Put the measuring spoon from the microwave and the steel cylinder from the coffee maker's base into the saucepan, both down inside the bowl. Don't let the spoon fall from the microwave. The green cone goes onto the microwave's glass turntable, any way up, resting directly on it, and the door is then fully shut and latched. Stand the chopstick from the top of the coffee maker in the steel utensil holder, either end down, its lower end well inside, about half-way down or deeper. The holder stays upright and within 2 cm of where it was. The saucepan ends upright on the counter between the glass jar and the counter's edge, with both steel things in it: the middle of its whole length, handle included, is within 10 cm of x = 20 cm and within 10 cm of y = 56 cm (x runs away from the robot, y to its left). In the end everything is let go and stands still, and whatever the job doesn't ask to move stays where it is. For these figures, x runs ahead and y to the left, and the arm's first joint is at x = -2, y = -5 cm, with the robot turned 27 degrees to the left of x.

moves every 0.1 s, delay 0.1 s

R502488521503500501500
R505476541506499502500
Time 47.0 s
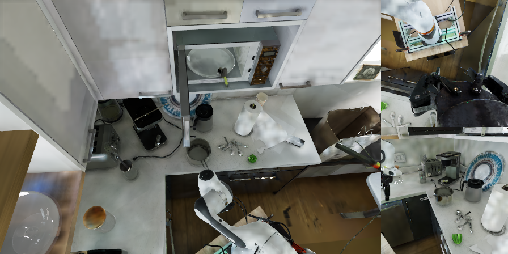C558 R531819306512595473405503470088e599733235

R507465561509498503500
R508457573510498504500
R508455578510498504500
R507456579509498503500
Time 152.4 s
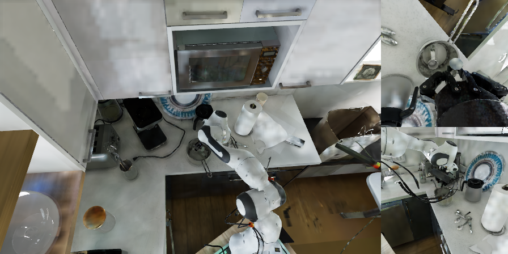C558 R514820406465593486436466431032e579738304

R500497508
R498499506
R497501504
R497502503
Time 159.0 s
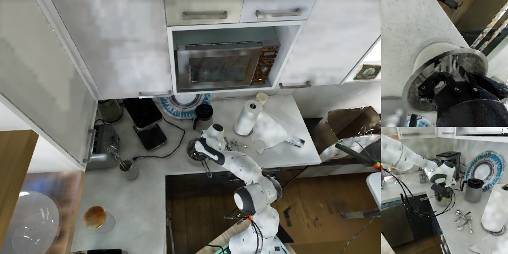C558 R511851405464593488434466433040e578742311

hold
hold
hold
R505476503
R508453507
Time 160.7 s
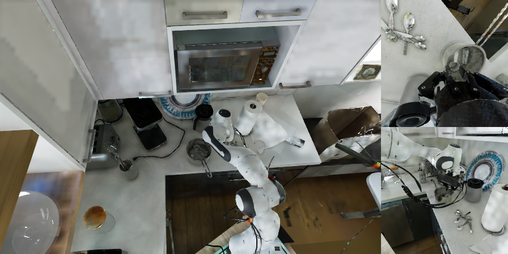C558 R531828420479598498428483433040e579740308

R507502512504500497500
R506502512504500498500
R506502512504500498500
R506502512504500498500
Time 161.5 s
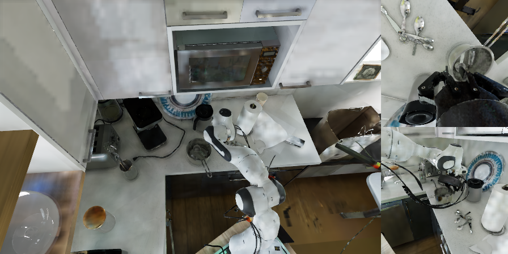C558 R535828423484599501427489433040e580740308

R498502506
R499502506
R499502505
R499501503
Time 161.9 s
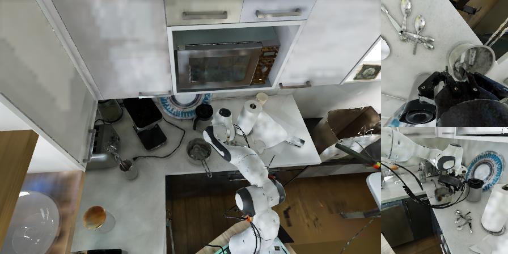C558 R535828424484599502427490432040e579741308

hold
hold
hold
hold
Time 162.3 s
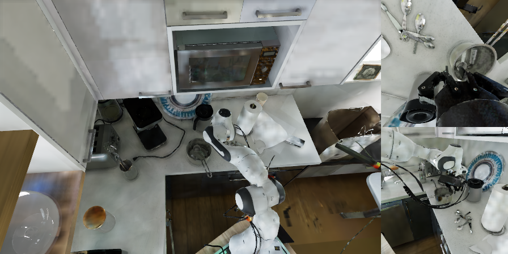C558 R535828425484599503427490432040e579741309

R498514500
R495525500
R494533499
R496529497
R497527497
R499521496
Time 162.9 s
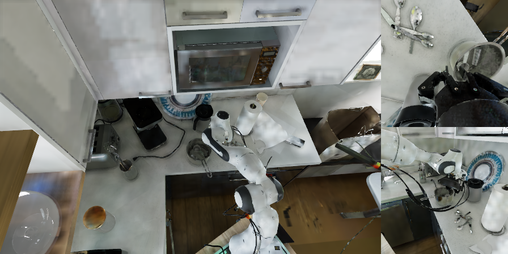C558 R533836426483599503428490432040e579743311

R500519496
R500517496
R500515496
R501513495
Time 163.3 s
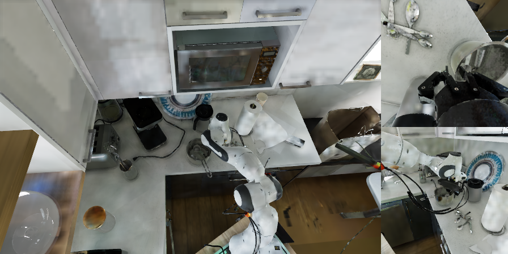C558 R532841426483599503428490432040e579744313

R501512495
R501512495
R501512495
R502509495
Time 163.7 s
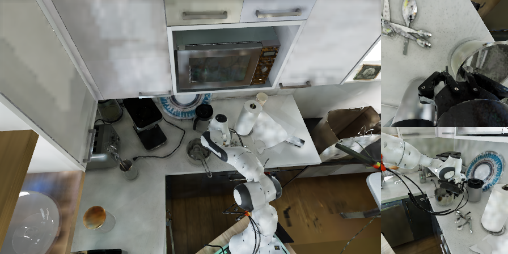C558 R531844426483599503428490432040e579745314

R502507495
R503504495
R503503495
R503502495
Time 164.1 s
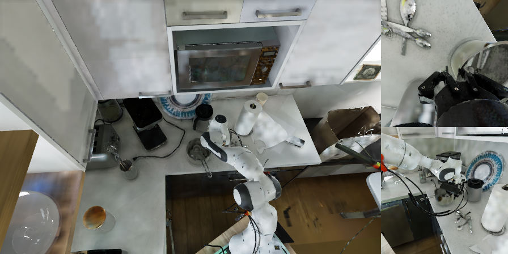C558 R531845426483599503428490432040e578745315

R503502495
R503502495
R502501496
R502499496
R501497497
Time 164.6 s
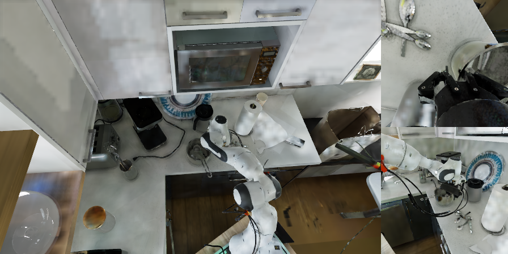C558 R531847425483599503427490432040e578745315

R501496497
R501496498
R501498498
hold
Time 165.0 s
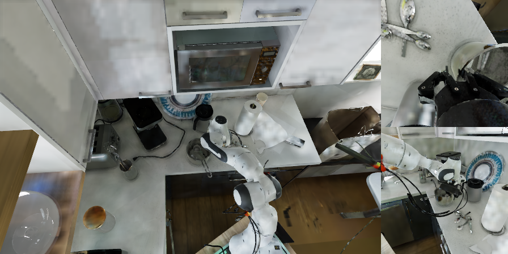C558 R532846425484599503427490432040e578745314

hold
hold
hold
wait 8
R499500501500500501460
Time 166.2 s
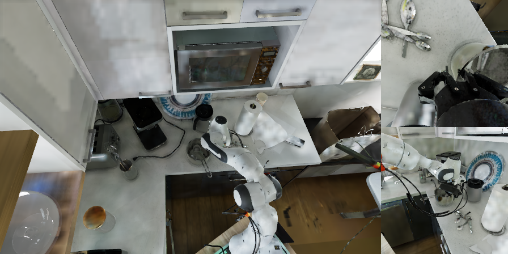C558 R532846424484599503427490432040e578744313

R499500501500500501460
R499500501500500501463
R499500501500500501472
R500500502500500501482
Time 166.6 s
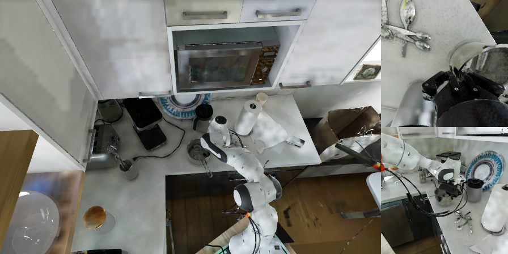C558 R532846424484599503427490432014e578744313

R500500501500500501489
R500500500500500501490
R500500500500500501490
R500500500500500501490
